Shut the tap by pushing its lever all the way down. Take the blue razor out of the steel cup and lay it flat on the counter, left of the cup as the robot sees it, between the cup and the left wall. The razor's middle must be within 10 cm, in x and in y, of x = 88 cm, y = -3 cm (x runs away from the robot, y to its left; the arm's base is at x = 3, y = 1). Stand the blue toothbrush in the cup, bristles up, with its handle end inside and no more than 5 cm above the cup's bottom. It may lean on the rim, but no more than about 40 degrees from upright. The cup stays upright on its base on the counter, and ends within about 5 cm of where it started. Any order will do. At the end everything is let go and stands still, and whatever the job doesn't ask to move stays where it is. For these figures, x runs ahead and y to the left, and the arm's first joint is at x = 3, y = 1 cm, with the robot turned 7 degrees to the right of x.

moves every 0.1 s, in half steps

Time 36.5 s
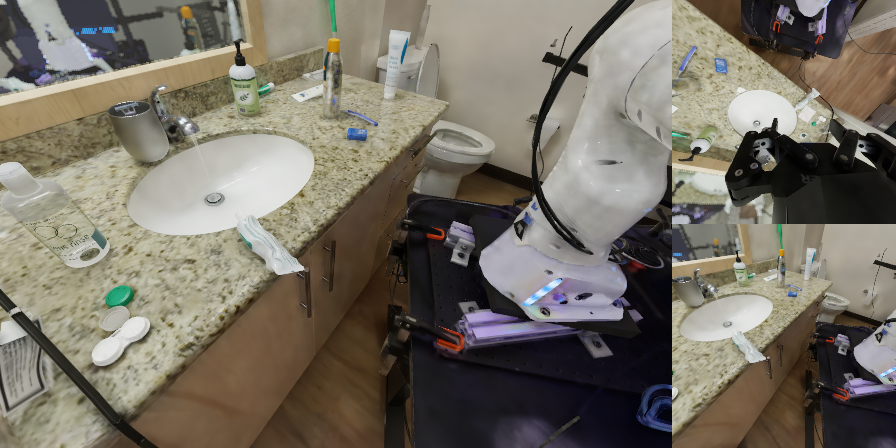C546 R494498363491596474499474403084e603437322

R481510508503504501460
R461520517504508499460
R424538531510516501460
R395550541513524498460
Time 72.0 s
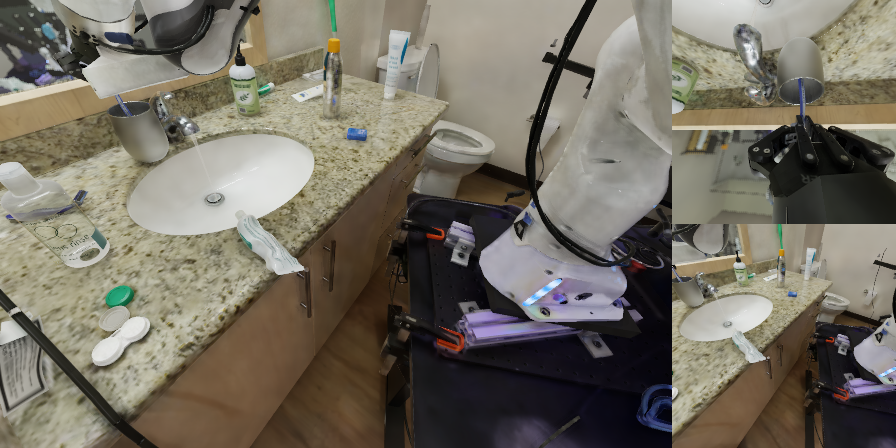C546 R391552388446569548433500425008e528464336

R504550495
R504544495
R503530498
R502518496
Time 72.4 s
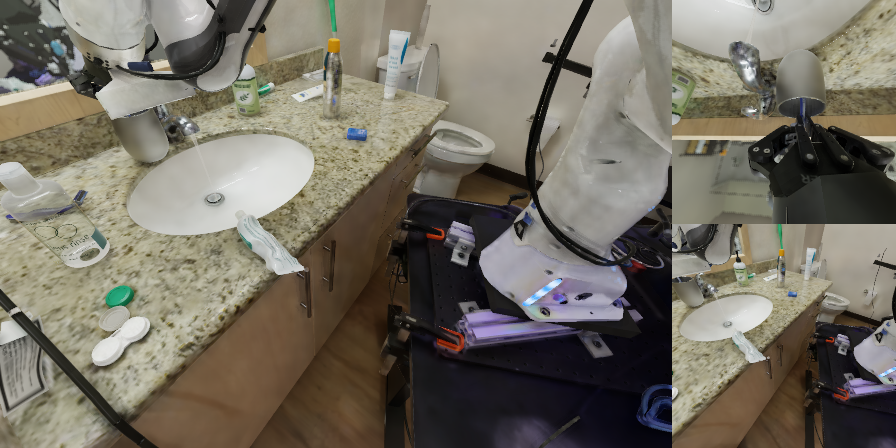C546 R392558388446569548433500425008e526466336

R501506497
hold
hold
R500498500501502502529
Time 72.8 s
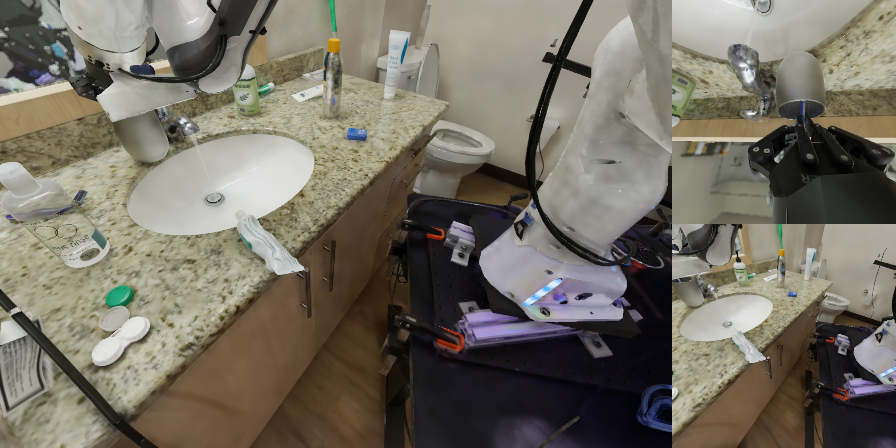C546 R392559387446569548433500426008e526467335

R500500500500502500529
R500500500500500500528
R500500500500500500518
R501500502500500500509
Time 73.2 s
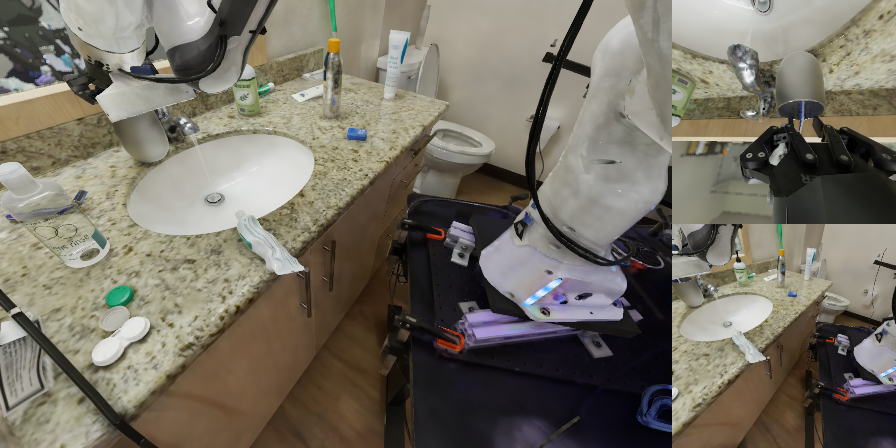C546 R392559387445568549433499426036e526466335

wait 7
R511488491
R521476481
R538454467
R554434455
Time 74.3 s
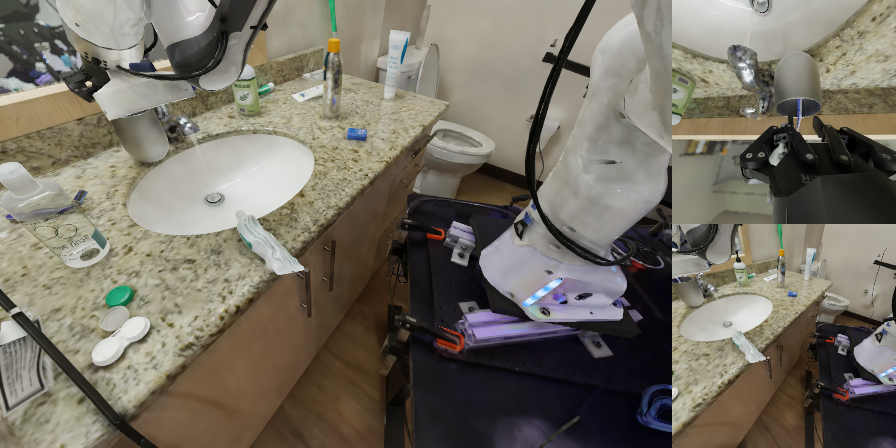C546 R392556385445568548434499425037e527464334

R572416445501502497540
R584404442501502497540
R591404442502504496540
R593408445501504494536
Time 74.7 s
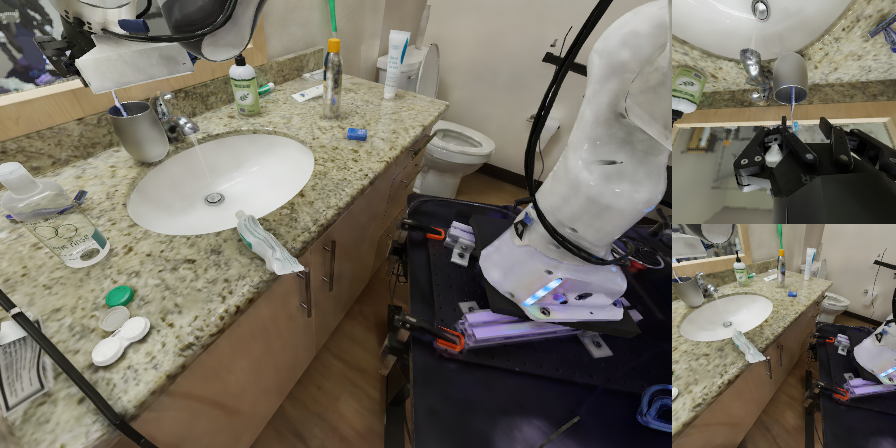C546 R398544378443567548434498425057e535455330

R584428454501504494527
R574444463501504494518
R556470475500502493509
R541488485500502493500
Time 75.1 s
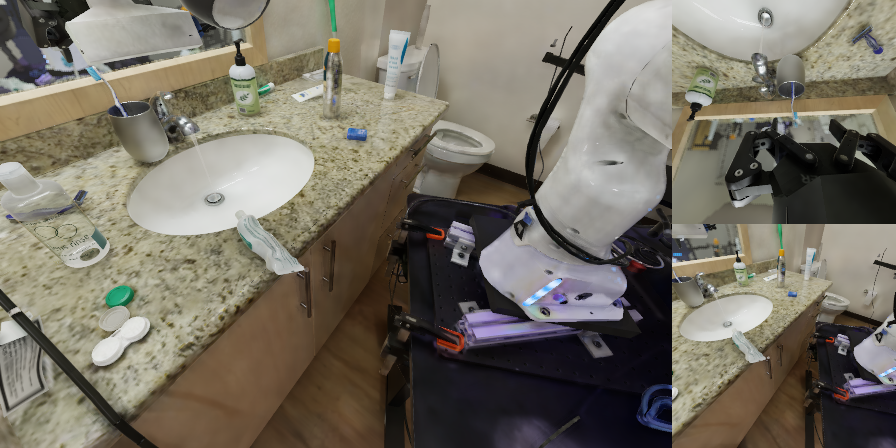C546 R406534372443567548434498425085e545447327

R528498491500502493500
R520502494500502493500
R517500496501502494500
R514498496501502494500
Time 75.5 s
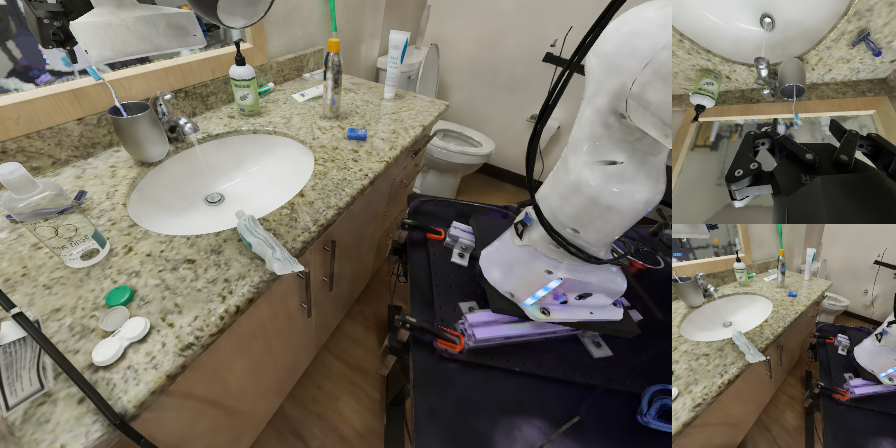C546 R408534372444567548433498426085e547447326

R512496497
R509496496
R507498500
R504500502
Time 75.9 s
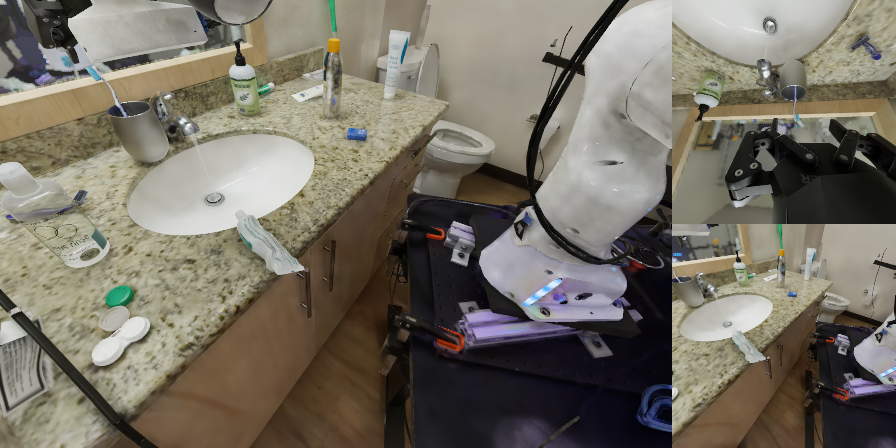C546 R409534371446568549433499426085e548446326

hold
hold
R498500504
R497500502
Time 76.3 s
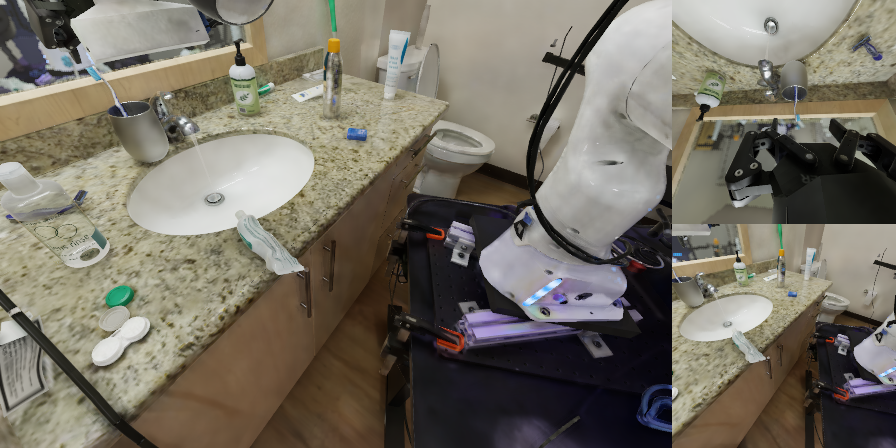C546 R410534371446568549433500426085e548446326

hold
R496500501
R496500498
R494500499
R496500501
hold
hold
hold
R496500501
R494500499
R494500499
R494500499
R496500501
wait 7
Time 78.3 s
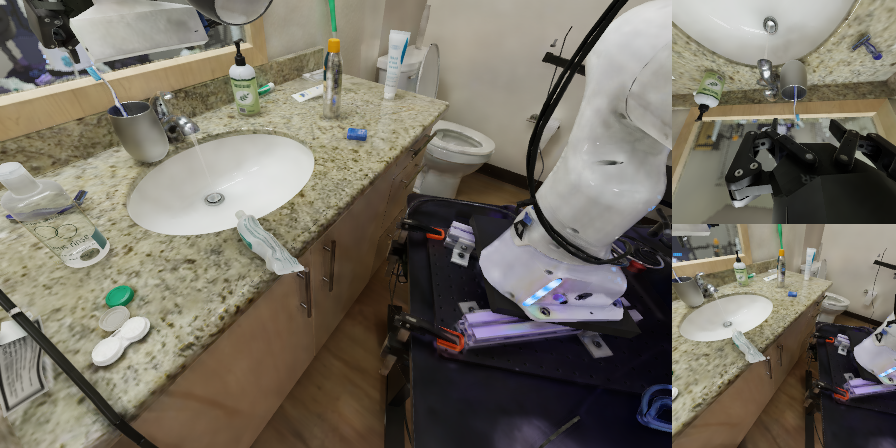C546 R409534371446568549433499426085e548446326

done
